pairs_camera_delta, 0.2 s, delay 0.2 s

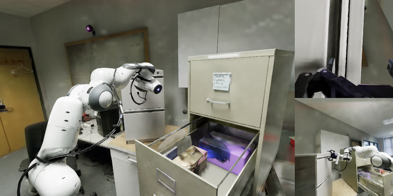R -68 -206 1196, -40 -43 81, -7 -86 -50, 88. Camera 744, -6 -97 -23

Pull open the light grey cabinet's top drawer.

position x=+4 y=-7 z=+22 rotation rx=+0.2 ry=+0.1 rz=+0.1
